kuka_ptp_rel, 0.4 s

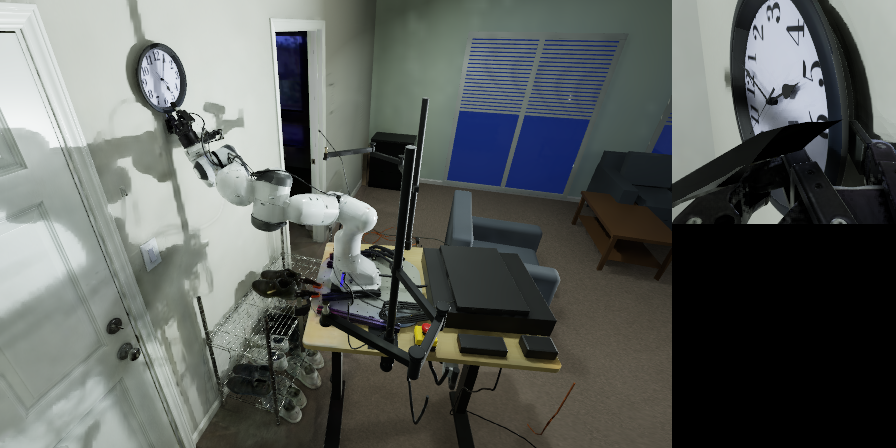R joints -128 -67 89 -100 -127 109 129, 730 -143 727, 43 -9 90, 88 -17 -44, 37. Camera -85 1192 1012, 9 -86 -50, -99 -11 1

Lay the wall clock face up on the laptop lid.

PTP_REL {A1 -0.20, A2 -0.08, A3 0.11, A4 0.21, A5 0.15, A6 -0.30, A7 -0.10}
GRIP(0.0)
